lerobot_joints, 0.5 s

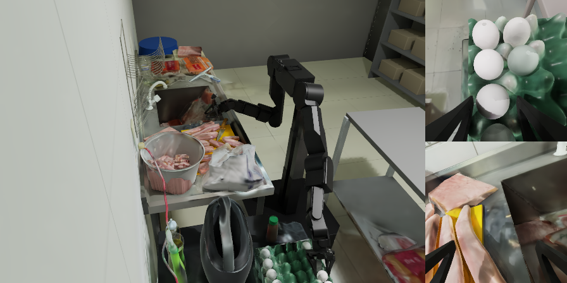R joints 1 -2 -7 -113 -14 -5 43, 444 -223 265, 93 1 -36, -10 -95 -30, 99. L joints 13 -50 33 24 40 19 -28, 173 865 113, 7 66 -75, 99 -11 0, 53. Camera 767 1511 1325, -17 -79 -59, -98 20 0
{"right_j1.pos": 1.0, "right_j2.pos": -2.3, "right_j3.pos": -6.5, "right_j4.pos": -113.1, "right_j5.pos": -14.3, "right_j6.pos": -5.3, "right_j7.pos": 43.3, "right_grip.pos": 99, "left_j1.pos": 12.6, "left_j2.pos": -50.5, "left_j3.pos": 32.8, "left_j4.pos": 23.6, "left_j5.pos": 40.1, "left_j6.pos": 18.7, "left_j7.pos": -27.7, "left_grip.pos": 53}

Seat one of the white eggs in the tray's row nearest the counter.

{"right_j1.pos": 1.0, "right_j2.pos": -2.3, "right_j3.pos": -6.5, "right_j4.pos": -113.1, "right_j5.pos": -14.3, "right_j6.pos": -5.3, "right_j7.pos": 43.3, "right_grip.pos": 99, "left_j1.pos": 12.6, "left_j2.pos": -50.5, "left_j3.pos": 32.8, "left_j4.pos": 23.6, "left_j5.pos": 40.1, "left_j6.pos": 18.7, "left_j7.pos": -27.7, "left_grip.pos": 35}
